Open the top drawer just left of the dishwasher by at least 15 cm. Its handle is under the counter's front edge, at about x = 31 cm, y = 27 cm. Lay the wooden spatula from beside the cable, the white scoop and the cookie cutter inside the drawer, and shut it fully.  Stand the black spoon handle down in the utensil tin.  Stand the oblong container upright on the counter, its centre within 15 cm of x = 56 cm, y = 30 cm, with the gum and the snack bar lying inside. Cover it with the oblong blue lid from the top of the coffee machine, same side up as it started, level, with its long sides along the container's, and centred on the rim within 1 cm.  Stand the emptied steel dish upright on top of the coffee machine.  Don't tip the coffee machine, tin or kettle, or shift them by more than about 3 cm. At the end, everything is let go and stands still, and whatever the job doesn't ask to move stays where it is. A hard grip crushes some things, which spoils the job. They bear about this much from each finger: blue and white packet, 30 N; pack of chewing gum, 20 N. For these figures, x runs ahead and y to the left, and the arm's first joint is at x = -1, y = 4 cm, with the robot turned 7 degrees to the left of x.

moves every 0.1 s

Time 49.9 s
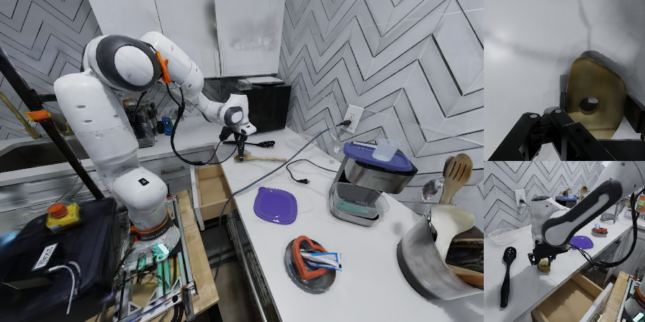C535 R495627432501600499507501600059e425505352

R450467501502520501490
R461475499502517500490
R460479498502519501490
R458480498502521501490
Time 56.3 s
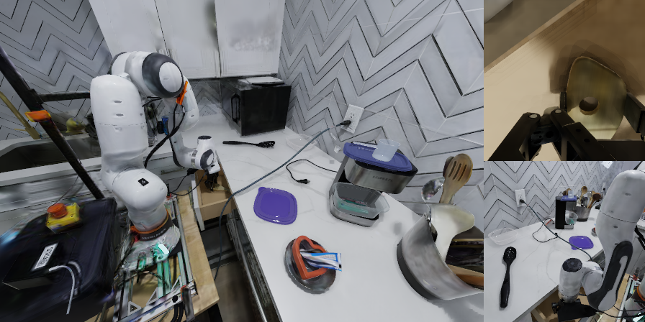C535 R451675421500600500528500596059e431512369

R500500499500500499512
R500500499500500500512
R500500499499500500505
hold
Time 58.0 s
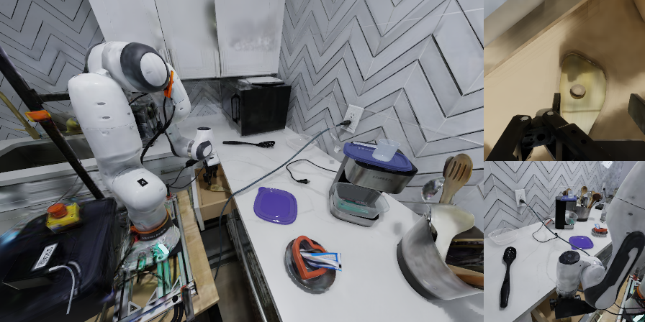C535 R450663423498600498529502596070e423507359

R497422494
R497420494
R497419495
R500421499502499500500
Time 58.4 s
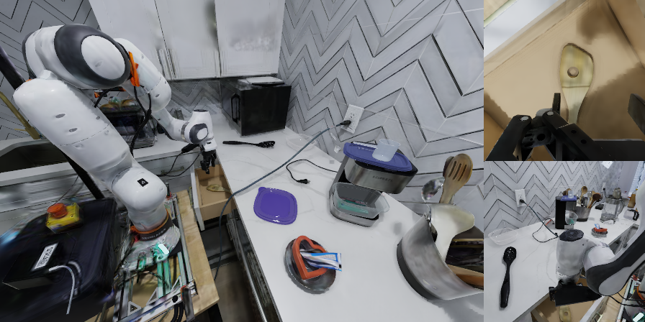C535 R450644423499600498529502596070e411503343

R503424504503499501500
R514433512504498504500
R524442519505497508500
R532456523505497511500
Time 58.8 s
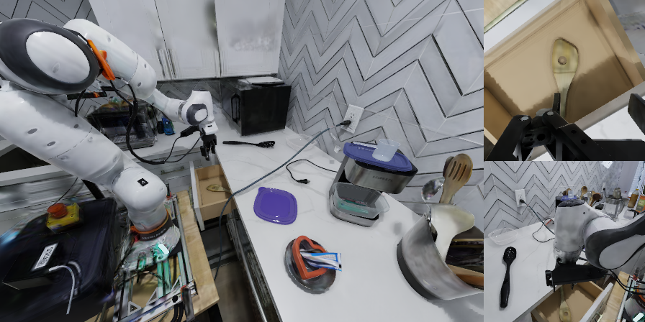C535 R454620427496600502528499596070e404503331

R536468526505497512500
R538477528504497512500
R529488523502497509500
R530490524502497509500
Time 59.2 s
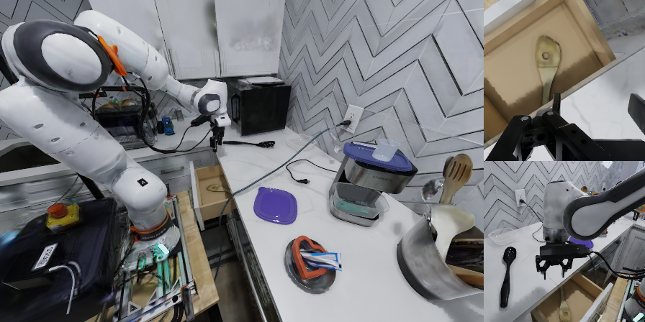C535 R463612433487599507526497596070e410502335

R531489526503497510500
R536484529504497511500
R530487523503498508500
R534490524502498508500
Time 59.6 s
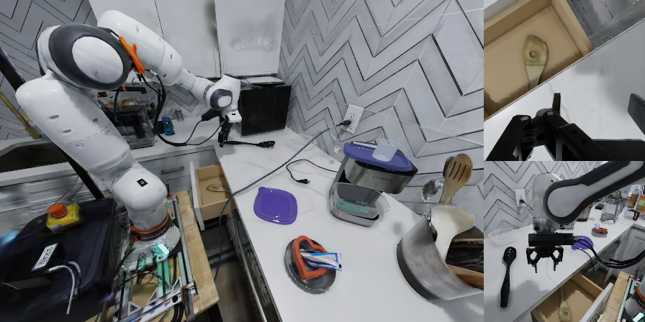C535 R471607439478597510525496597070e416503342

R536493525502497508500
R541493528503497509500
R546497529503497508500
R549501530503498508500
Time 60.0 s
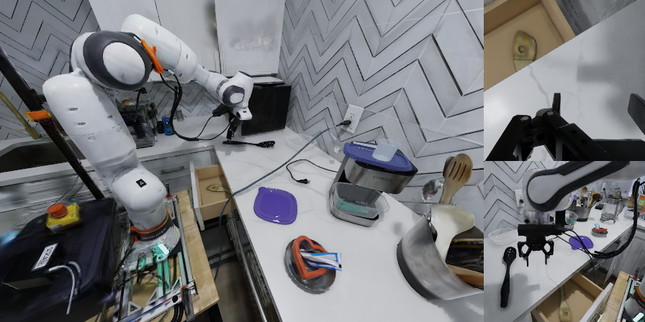C535 R481605445472595511523495597070e424505351

R550504530503498507500
R538504524502498506500
R539504524502498505500
R540503525503498506500
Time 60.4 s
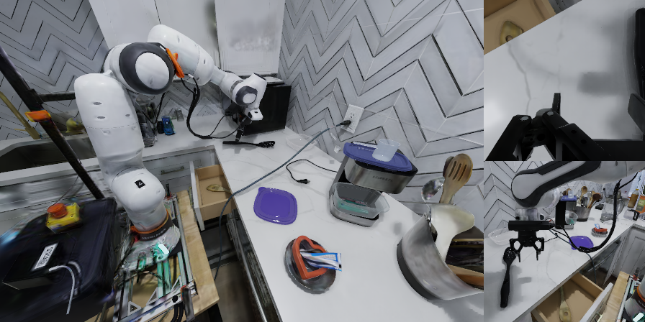C535 R492606451467594512522495598070e433509360

R545502527504498506500
R538502522503499505500
R541503522503499505500
R543503524503499505500
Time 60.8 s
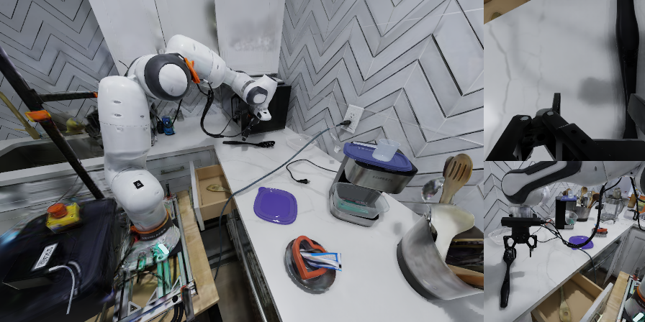C535 R501607457463592513521494598070e441515368

R545502526503499506500
R540502522503499505500
R538503520503499505500
R534503519503499504500
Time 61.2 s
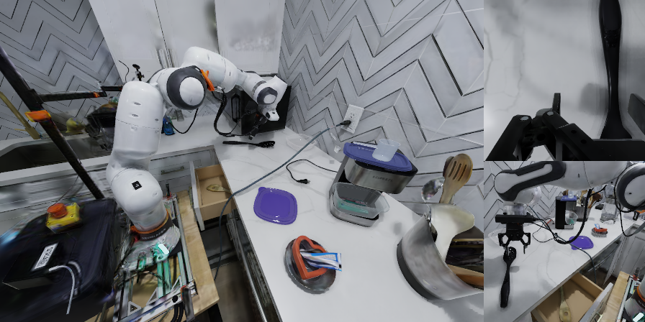C535 R511608461459590514521494598070e449523374

R531501518503499504500
R528500516503499503500
R525499514503499503500
R522499512503499502500
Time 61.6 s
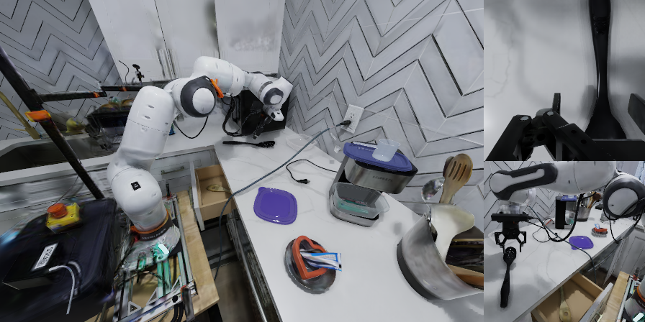C535 R516609465457589514520494598070e455530378

R520498510504500502500
R518498509504500502500
R517498509504500503500
R517498508503500503500
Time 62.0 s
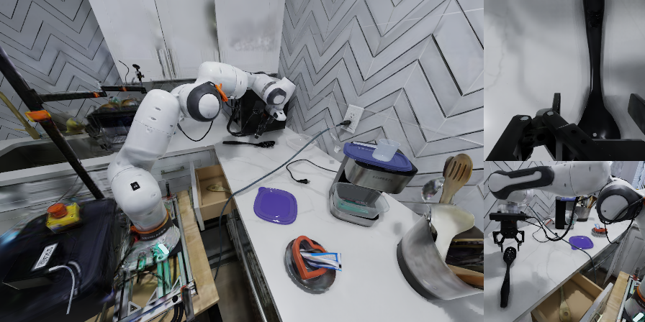C535 R519609467456589514519494598070e458534380

R515498507503500502500
R513499506503501502500
R510498505503501502500
R509497504503501502500
